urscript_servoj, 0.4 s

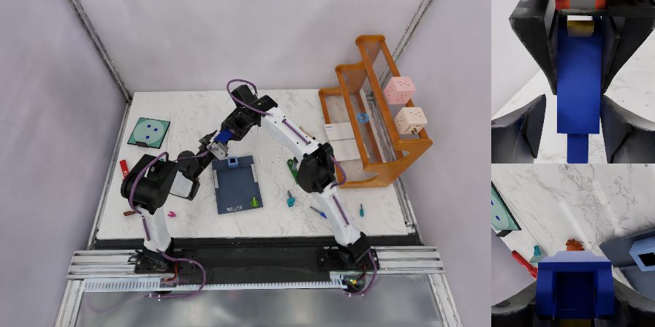R joints 37 143 144 -58 -4 76, 441 100 131, 36 41 -84, -48 -68 -55, 38. L joints -18 109 31 83 19 32, 423 124 128, 79 -61 8, -48 -69 -54, 51. Camera -167 28 953, 50 0 -87, -1 -100 -1
servoj([0.6527, 2.5005, 2.5093, -1.0192, -0.0782, 1.3194]) # right
rq_move(143) # right
servoj([-0.3221, 1.9105, 0.5460, 1.4552, 0.3369, 0.5538]) # left
rq_move(104) # left

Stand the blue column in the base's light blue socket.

servoj([0.6520, 2.5005, 2.5129, -1.0188, -0.0824, 1.3241]) # right
rq_move(255) # right
servoj([-0.3191, 1.9168, 0.5460, 1.4233, 0.3387, 0.5632]) # left
rq_move(105) # left
